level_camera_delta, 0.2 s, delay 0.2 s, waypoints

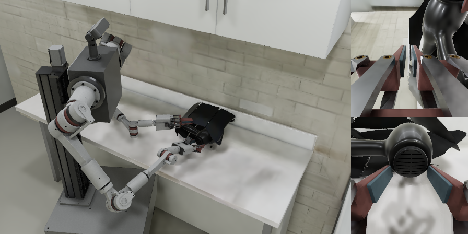R 128 1245 1558, 62 37 70, 75 1 -67, 59. L 79 1154 1645, 100 0 8, 0 100 1, 9. Camera 1290, 0 56 83, 100 0 0

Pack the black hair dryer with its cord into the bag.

R515494515499497499499 L500509500501500500492
